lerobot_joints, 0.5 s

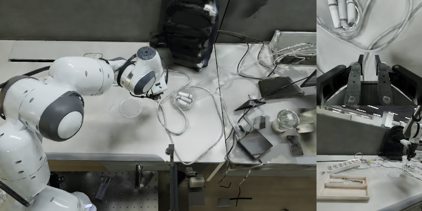R joints -14 27 -20 -117 7 148 78, 511 -369 144, 3 -16 -99, -90 43 -10, 25. Camera -40 -352 1150, 44 -1 -90, 0 -100 1
{"j1.pos": -14.5, "j2.pos": 27.0, "j3.pos": -20.0, "j4.pos": -116.5, "j5.pos": 6.6, "j6.pos": 148.5, "j7.pos": 77.8, "grip.pos": 28}

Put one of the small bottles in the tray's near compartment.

{"j1.pos": -22.8, "j2.pos": 38.4, "j3.pos": -19.1, "j4.pos": -99.0, "j5.pos": 9.3, "j6.pos": 143.3, "j7.pos": 70.0, "grip.pos": 28}
